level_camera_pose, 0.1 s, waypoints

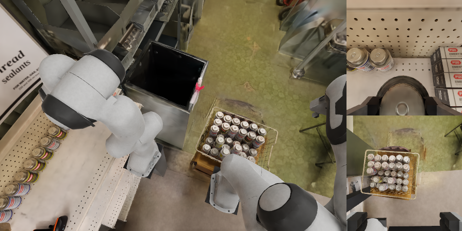R 608 600 246, 0 100 0, 93 0 -37, 78. L -547 819 470, -30 95 12, 36 0 93, 43. Camera 1029, 0 92 40, 100 0 0
R652650312500600500593500463078 L363705367470595512536500593043

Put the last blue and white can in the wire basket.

L364705367470595512536500593029
